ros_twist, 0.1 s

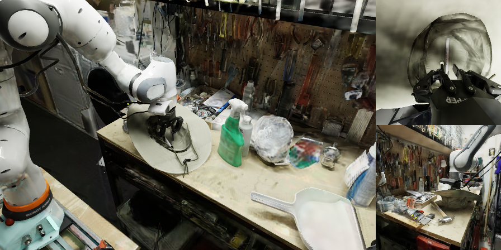R 495 -123 31, 0 0 -100, 89 -45 0, 35. Camera -127 -695 693, 65 49 -58, 60 -80 0

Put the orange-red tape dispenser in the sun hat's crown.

twist: {linear: {x: 0.006, y: -0.002, z: 0.026}, angular: {x: 0.07, y: 0.00, z: 0.06}}
gripper: {position: 0.035}
